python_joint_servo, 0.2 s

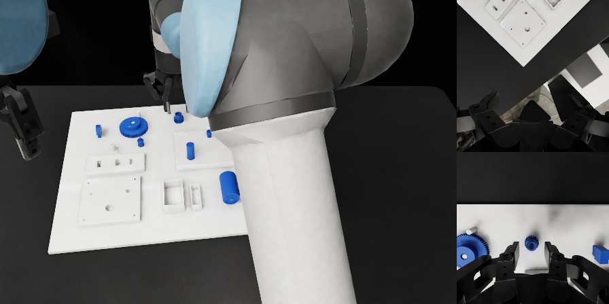R joints -166 -46 73 -117 -90 10, 688 62 52, 0 0 -100, 7 -100 0, 34. L joints -205 -117 117 -90 -89 19, 330 251 295, -1 2 -100, -68 -73 -1, 85. Camera -119 4 697, 71 -5 -70, -6 -100 1
right.servo_j([-2.895, -0.811, 1.279, -2.045, -1.569, 0.180])
right.gripper.move(0.034)
left.servo_j([-3.573, -2.035, 2.041, -1.564, -1.557, 0.327])
left.gripper.move(0.085)

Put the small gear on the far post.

right.servo_j([-2.894, -0.794, 1.290, -2.069, -1.569, 0.180])
